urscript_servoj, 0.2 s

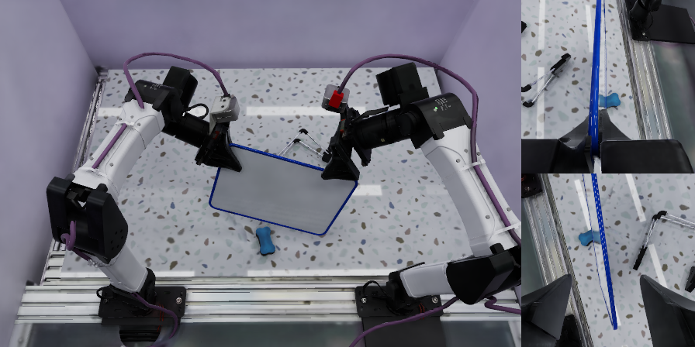R joints 19 78 90 -72 -45 -37, 225 -114 296, 10 78 -61, 95 -27 -19, 75. L joints -19 94 89 -75 66 60, 240 73 253, -22 -89 -40, -95 10 30, 3. Camera -185 28 969, 49 0 -87, 0 -100 0
servoj([0.3357, 1.3630, 1.5677, -1.2538, -0.7801, -0.6525]) # right
rq_move(39) # right
servoj([-0.3248, 1.6432, 1.5455, -1.3036, 1.1494, 1.0476]) # left
rq_move(246) # left

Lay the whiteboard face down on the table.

servoj([0.3327, 1.3583, 1.5891, -1.2511, -0.8427, -0.6620]) # right
rq_move(38) # right
servoj([-0.3240, 1.6804, 1.5468, -1.3855, 1.1733, 1.0829]) # left
rq_move(255) # left
